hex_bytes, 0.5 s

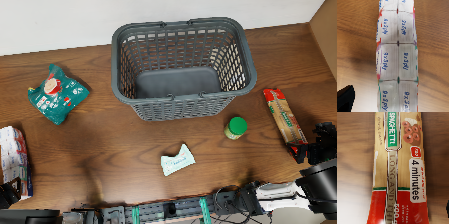R 482 753 200, -15 78 61, 98 4 19, 110. L -523 715 50, -22 77 60, 93 -2 36, 93. Camera 830, 0 92 40, 100 0 0

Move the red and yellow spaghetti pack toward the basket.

7FE7FD7FD8008008000008088047FE7FB80980A294
